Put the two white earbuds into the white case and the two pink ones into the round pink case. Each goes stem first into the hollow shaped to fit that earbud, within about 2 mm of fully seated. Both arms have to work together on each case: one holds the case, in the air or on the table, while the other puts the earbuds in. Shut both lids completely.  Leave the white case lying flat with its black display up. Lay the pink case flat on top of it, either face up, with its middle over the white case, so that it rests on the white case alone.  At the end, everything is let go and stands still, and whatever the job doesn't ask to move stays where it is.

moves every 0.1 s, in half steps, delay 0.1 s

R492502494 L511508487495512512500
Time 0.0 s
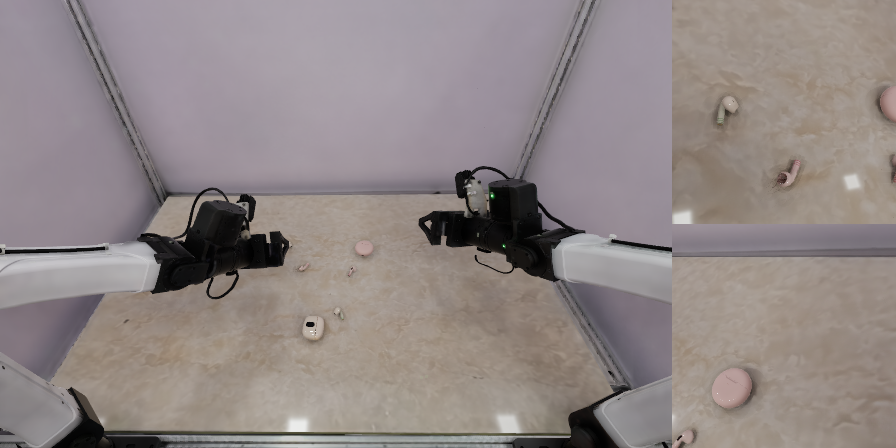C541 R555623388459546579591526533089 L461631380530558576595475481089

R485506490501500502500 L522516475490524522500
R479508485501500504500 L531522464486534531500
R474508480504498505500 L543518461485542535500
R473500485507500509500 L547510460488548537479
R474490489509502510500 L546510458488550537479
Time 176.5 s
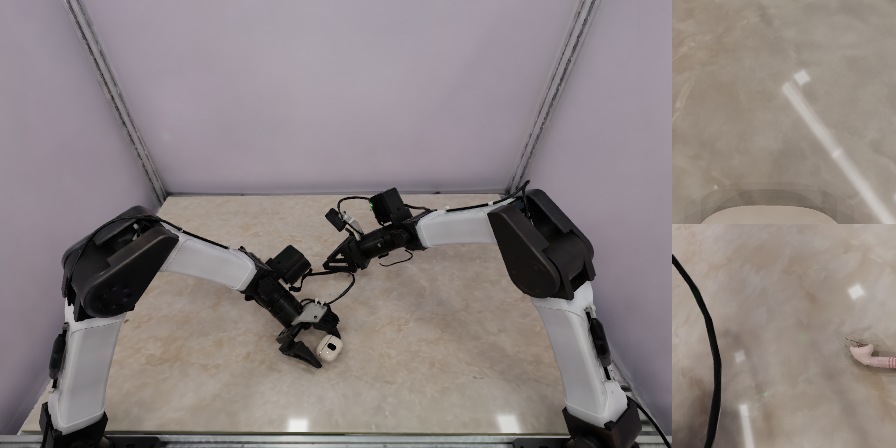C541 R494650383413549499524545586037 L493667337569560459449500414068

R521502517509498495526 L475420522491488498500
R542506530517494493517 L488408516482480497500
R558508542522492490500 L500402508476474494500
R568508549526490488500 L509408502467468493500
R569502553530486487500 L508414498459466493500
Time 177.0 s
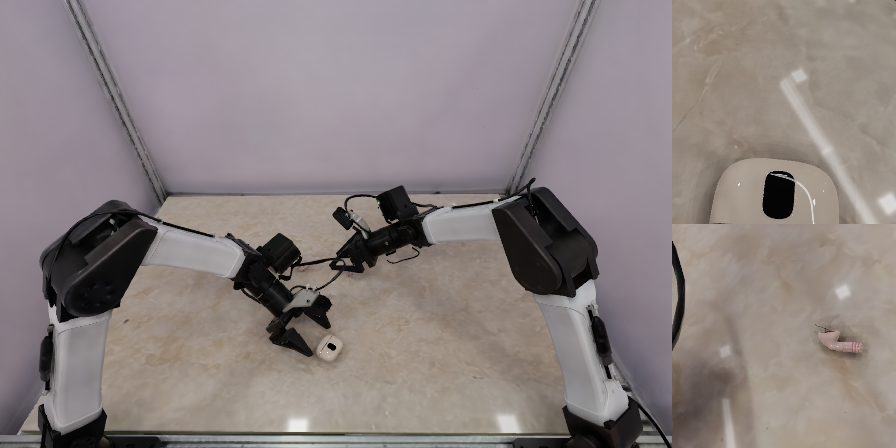C541 R502651389414551502524536590063 L489660341570560462460490409068

R566504550532484487500 L507424494454464490500
R565512546530482487500 L509430495453464488500
R565526544527480486500 L512438499454464486500
R565538544525480485500 L515440500456464485500
R560548541520478484500 L516446504458466483500
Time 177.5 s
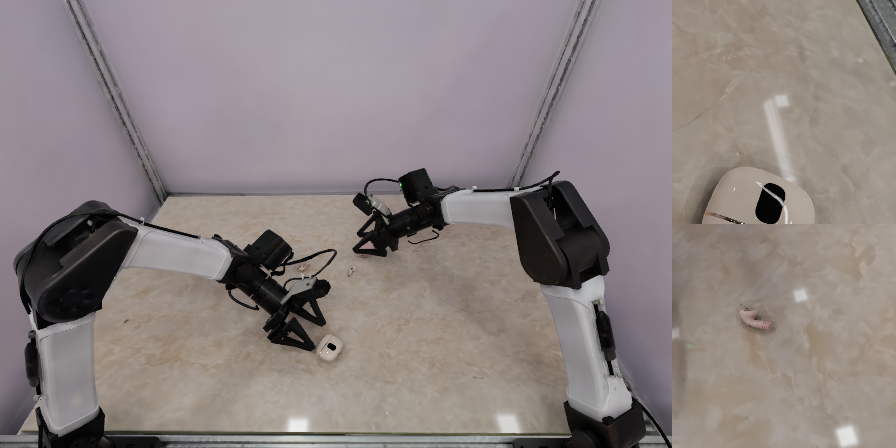C541 R513648400417554509520515597063 L489656340576555465480468407068

R551550531515478485500 L516448504464468483500
R540548522511478487500 L514450506470474482500
R523538506504484491500 L514448506480482481500
R516538499500484492500 L514446506486488479500
R515536500498486494500 L514448504488490480500
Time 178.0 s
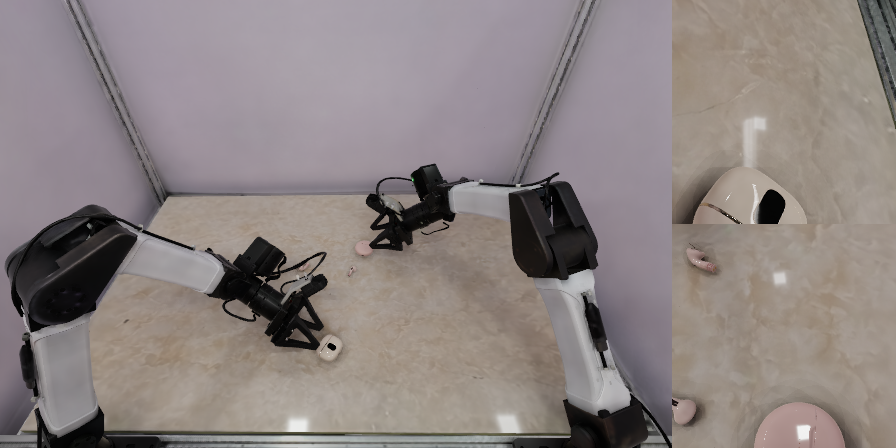C541 R523653408420559509512501599063 L489657340581549469497450413068

R512534505498486494500 L511450503489492482500
R513536502496488495500 L509452502491494482500
R515534500495490495500 L508452500493494483500
R515532500493492496500 L506456498493496483500
R513530501493492496500 L506458498493496483500
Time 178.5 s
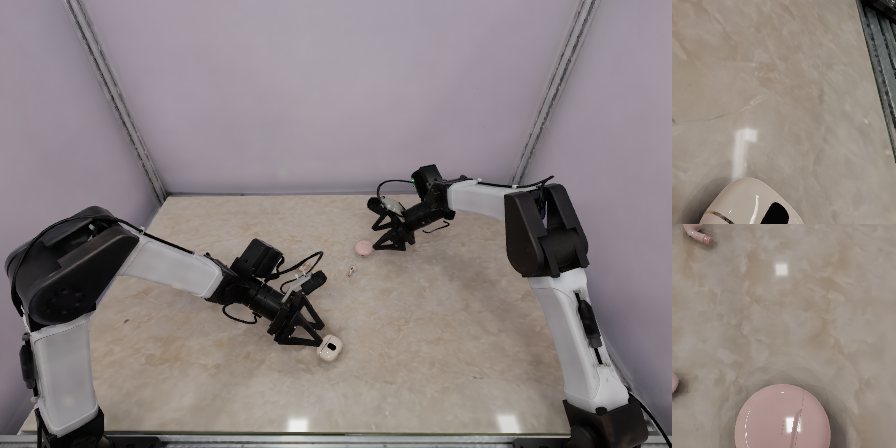C541 R524655411421561507505496600063 L490657340584546472503444417068

R510528499493492496500 L508456500495496483500
R509526495491494498500 L506456500497498482500
R506524490491496498500 L506454498499500484500
R503522489489496499500 L506454498501502483500
R501522489489498499500 L506456498502504485500
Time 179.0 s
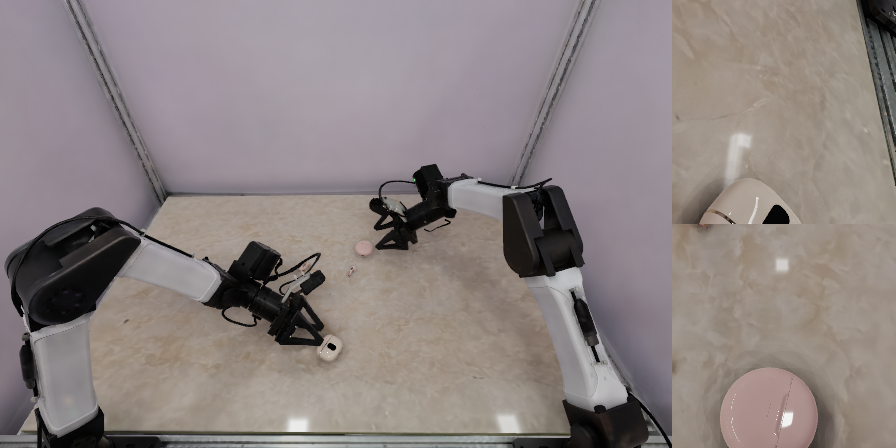C541 R526657412422562506503494600063 L490657341585545473506441419068

R501520489489498499500 L505456496502504485500
R501520489489498499500 L503460497502504487500
R500518492490498501500 L502470499503502489500
R500512494492498500500 L502484499500502494500
R501504496
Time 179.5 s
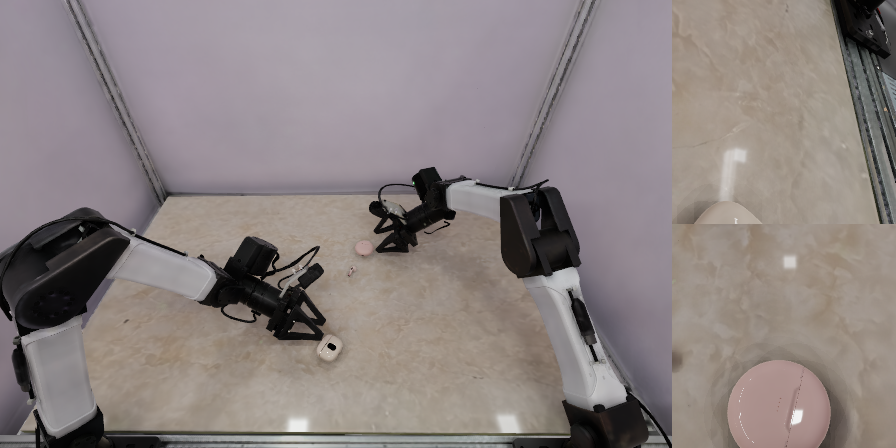C541 R526659411422563503502498600063 L491651341588539473501442419068

L499506498
R501494502 L500508500
R501494502 L500508500
R499494502 L500508500
R499496502 L500508500
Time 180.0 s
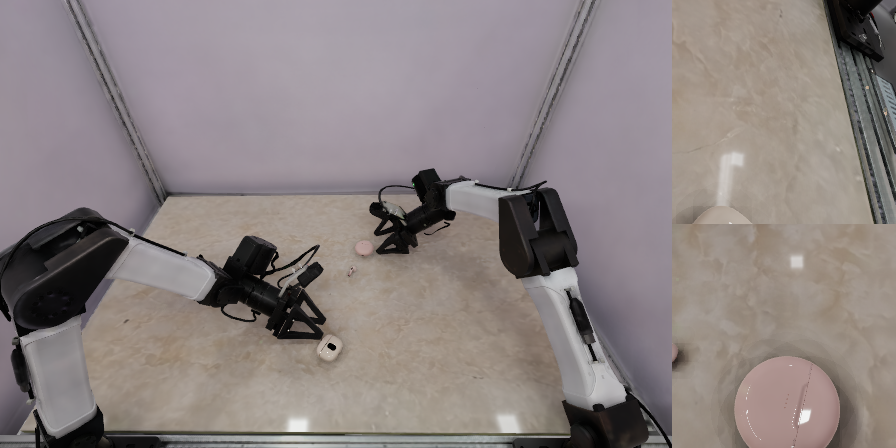C541 R526660410422563501501500600063 L491650340588538472500442419068

L500508500
L500508500
L500508500
L500508500
L500508500
L500508500
L500506500
L500506500
L501504502
L499504502
L499502502
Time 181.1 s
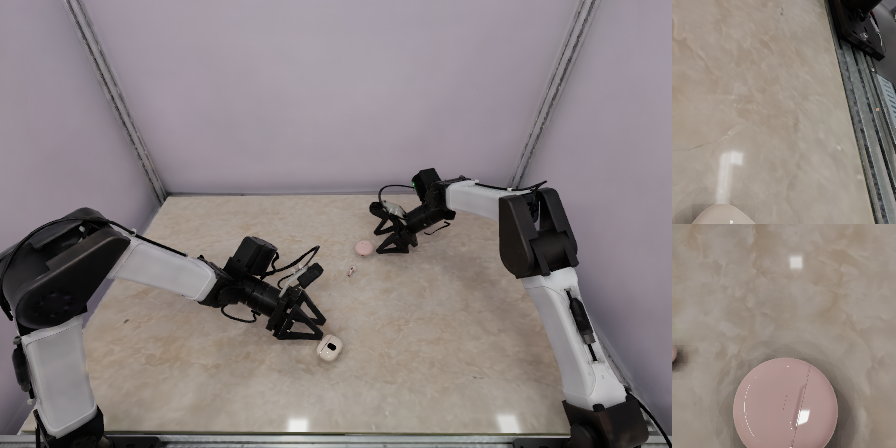C541 R526659411422562501501500600063 L491651340588538472500441419068

hold
hold
R482508501502502499500
R468514503
R464516504
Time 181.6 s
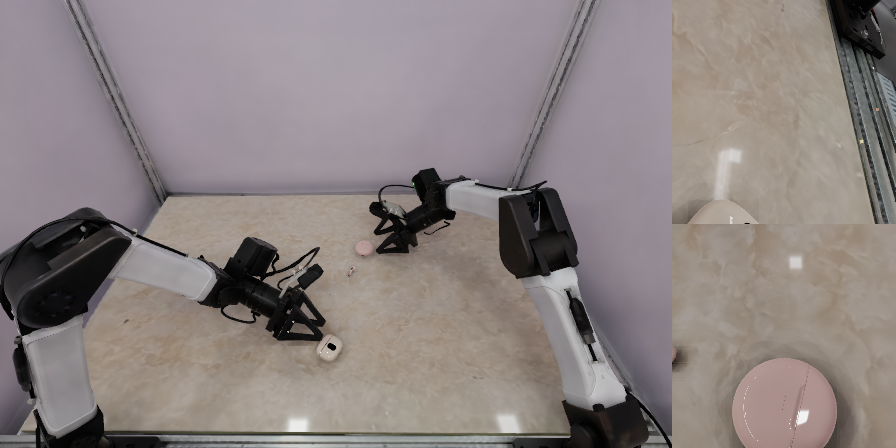C541 R526659412422562502502499600063 L491651340588539472500440420068

R459526501498504499500
R461534501 L501498504
R466538504497506497500 L501498504
R478534504497506497500
R485530504499506496500 L501498502
